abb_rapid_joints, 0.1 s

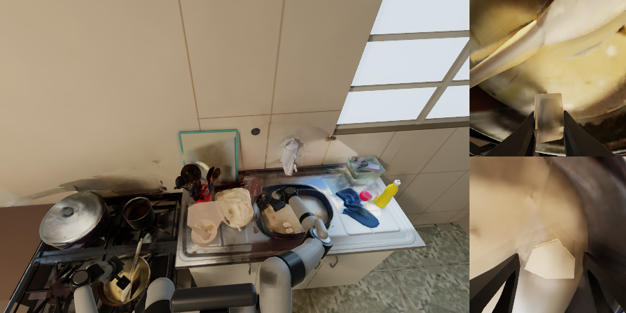R joints -45 41 -43 -67 -32 -16 -64, 544 -291 131, 13 5 -99, 89 43 14, 56. L joints 32 50 51 -105 -56 -67 -61, 289 506 83, 24 9 -97, -75 65 -12, 23. Camera -129 -46 1221, 70 -4 -71, -8 -100 -2
T_ROB_R: MoveAbsJ [-44.6,41.2,-43.5,-66.8,-32.5,-16.4,-64.1], vmax, fine, tool0;
T_ROB_R: g_MoveTo 56.2;
T_ROB_L: MoveAbsJ [32.4,50.1,51.1,-104.8,-56.0,-67.3,-61.5], vmax, fine, tool0;
T_ROB_L: g_MoveTo 23.0;

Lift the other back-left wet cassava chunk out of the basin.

T_ROB_R: MoveAbsJ [-44.3,40.8,-43.5,-66.5,-33.3,-16.6,-63.7], vmax, fine, tool0;
T_ROB_R: g_MoveTo 56.4;
T_ROB_L: MoveAbsJ [32.2,50.4,49.9,-104.1,-58.2,-66.5,-59.1], vmax, fine, tool0;
T_ROB_L: g_MoveTo 0.0;
